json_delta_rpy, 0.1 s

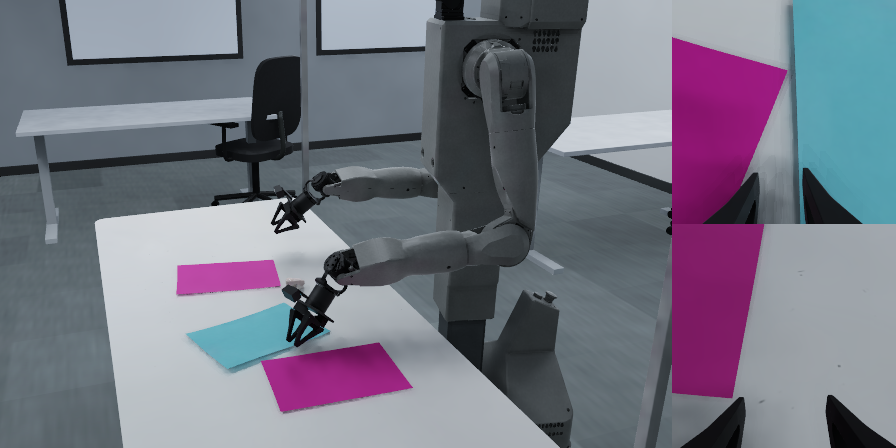R 580 -198 99, 77 2 -64, 15 -98 15, 50. L 559 419 30, 59 39 -71, 53 -85 -2, 27. Base. Camera 626 1896 869, -11 -93 -34, -99 11 0

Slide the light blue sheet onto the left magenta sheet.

{"right": {"grip": 0.56}, "left": {"position": {"x": 0.9, "y": 0.1, "z": 0.3}, "rotation": {"roll": 0.0, "pitch": -0.3, "yaw": 0.2}, "grip": 0.31}}
